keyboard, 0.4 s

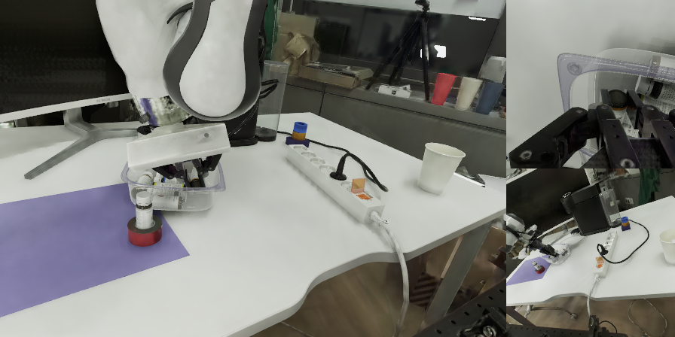R -74 286 534, 20 90 39, -95 27 -14, 22. Camera 335, 5 42 91, 99 -12 0

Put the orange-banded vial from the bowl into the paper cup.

> d31 r45 w11 e6 j6 x22
